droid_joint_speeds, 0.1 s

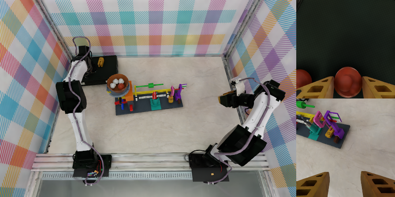R joints -41 77 74 -82 -50 -64, 256 -355 241, 54 54 -64, 51 -82 -25, 36. L joints 5 129 110 -42 -11 -21, 549 390 91, 45 24 -86, 49 -87 1, 31. Camera -163 1 960, 50 1 -87, -1 -100 -1

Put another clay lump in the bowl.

[0.00, 0.00, 0.00, 0.00, 0.00, 0.00, 0.62, -0.08, -0.27, 0.21, -0.46, 0.06, 0.11, 1.00]
